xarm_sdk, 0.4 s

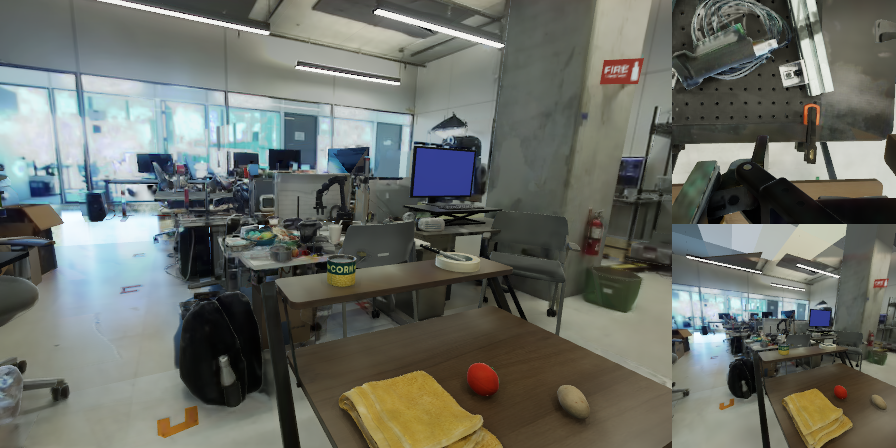R 263 91 341, -21 12 -97, -7 99 13, 84. Camera 270 535 395, 90 -40 -18, -40 -92 3
arm.set_servo_cartesian([263.5, 91.4, 340.9, 172.2, -11.6, -174.5])
arm.set_gripper_position(802)

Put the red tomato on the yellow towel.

arm.set_servo_cartesian([369.3, 90.7, 270.4, 171.1, -5.9, -149.6])
arm.set_gripper_position(803)
